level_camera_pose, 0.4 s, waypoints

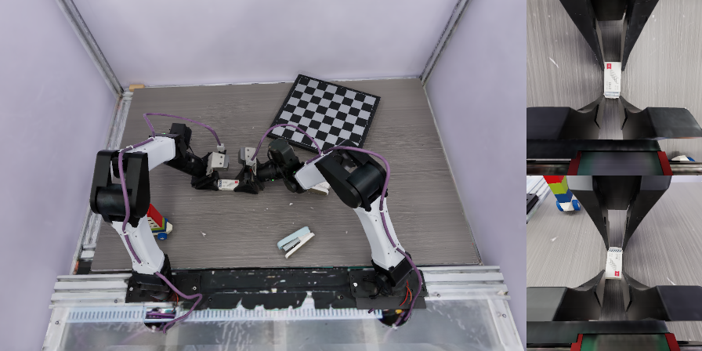R -120 930 487, -96 26 -4, -4 1 100, 32. L -182 928 490, 70 71 -3, -3 -1 -100, 27. Camera 948, -4 87 48, 100 4 0
R470733372404526496496501600032 L454732373570571497497499400027

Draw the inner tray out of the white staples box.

R470733372404526496497501600030 L445732373570571497496499400025
